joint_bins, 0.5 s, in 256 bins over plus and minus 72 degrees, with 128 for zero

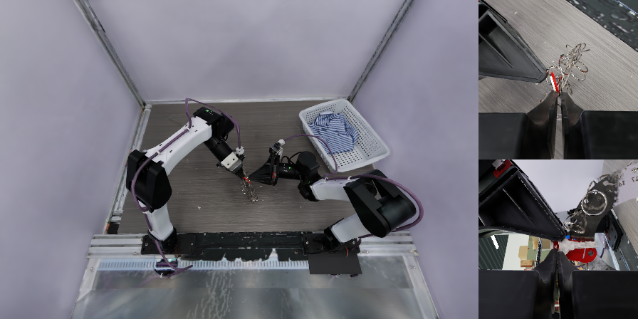R joints 28 88 23 62 -53 89, 202 -15 181, 14 99 -2, -3 -1 -100, 2. L joints -34 107 96 -90 55 116, 201 24 188, -56 -62 -55, -65 74 -16, 6. Camera -113 15 856, 49 2 -87, 0 -100 -3

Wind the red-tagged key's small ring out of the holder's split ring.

128 129 128 127 127 128 0 128 128 128 128 128 128 0
